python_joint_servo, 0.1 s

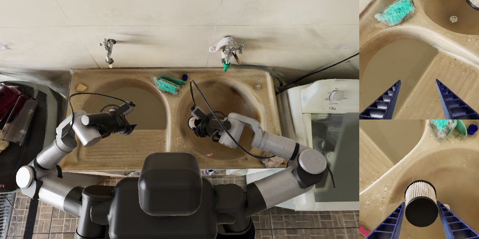R joints -64 -87 56 -135 -77 53 -68, 357 -142 101, 37 42 -83, 75 -66 0, 59. L joints -31 69 -5 -133 80 80 89, 367 169 144, 39 -43 -81, -81 -59 -7, 67. Camera 57 -43 1128, 30 -1 -95, -1 -100 1
right.servo_j([-1.119, -1.514, 0.974, -2.356, -1.345, 0.918, -1.179])
right.gripper.move(0.059)
left.servo_j([-0.535, 1.210, -0.095, -2.316, 1.389, 1.393, 1.546])
left.gripper.move(0.067)

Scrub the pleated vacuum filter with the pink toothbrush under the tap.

right.servo_j([-1.044, -1.590, 0.970, -2.285, -1.401, 0.756, -1.328])
right.gripper.move(0.040)
left.servo_j([-0.745, 1.148, -0.264, -2.258, 1.423, 1.507, 1.549])
left.gripper.move(0.058)
